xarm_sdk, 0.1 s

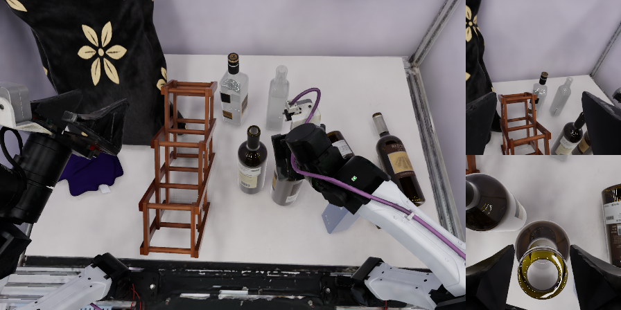R 258 -118 231, 73 21 -65, 28 -96 0, 59. L 202 215 529, 93 -32 16, -35 -91 22, 84. Camera -120 -7 981, 45 3 -89, 2 -100 -2
right.set_servo_cartesian([258.1, -118.4, 230.7, -179.9, -49.2, 16.1])
right.set_gripper_position(599)
left.set_servo_cartesian([202.3, 214.9, 528.9, 54.2, -73.9, 105.8])
left.set_gripper_position(850)

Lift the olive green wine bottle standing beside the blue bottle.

right.set_servo_cartesian([259.3, -119.6, 233.5, -179.3, -49.8, 15.0])
right.set_gripper_position(596)
left.set_servo_cartesian([202.3, 214.9, 529.0, 54.1, -73.9, 106.0])
